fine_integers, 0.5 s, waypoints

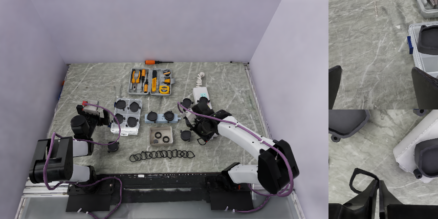R 200 -208 68, 26 10 -96, 72 -68 12, 3. L 344 301 89, 97 -14 -18, -16 -98 -8, 88. Camera -185 -1 953, 52 -2 -85, -2 -100 1
19968,-20758,6780,28350,12450,4347,342,34366,30084,8934,23654,-2641,19817,8840

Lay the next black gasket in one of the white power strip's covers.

24974,-23559,8945,24818,17492,4967,0,34376,30087,8962,23644,-2645,19829,8840
